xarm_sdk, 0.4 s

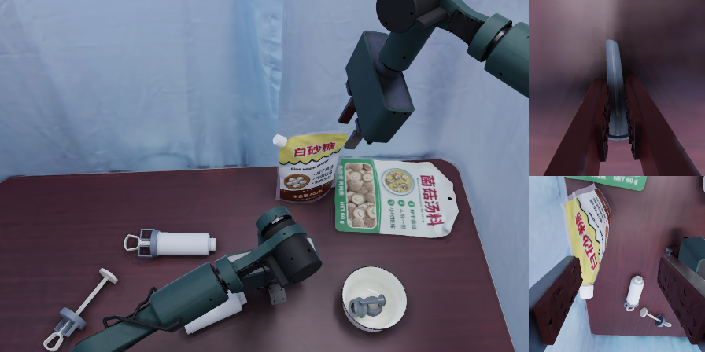R 574 -128 275, -1 24 -97, -100 -6 -1, 44. L 404 7 14, 1 0 -100, -21 98 0, 8. Camera 88 32 918, 53 -2 -85, -4 -100 0
right.set_servo_cartesian([574.0, -127.7, 274.7, -179.7, 14.1, -86.6])
right.set_gripper_position(435)
left.set_servo_cartesian([403.7, 7.2, 14.4, 179.9, 0.5, -167.9])
left.set_gripper_position(76)

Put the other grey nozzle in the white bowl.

right.set_servo_cartesian([574.0, -127.8, 274.8, -179.7, 14.1, -86.6])
right.set_gripper_position(442)
left.set_servo_cartesian([401.0, 1.9, 24.8, 179.8, 0.1, -167.9])
left.set_gripper_position(0)
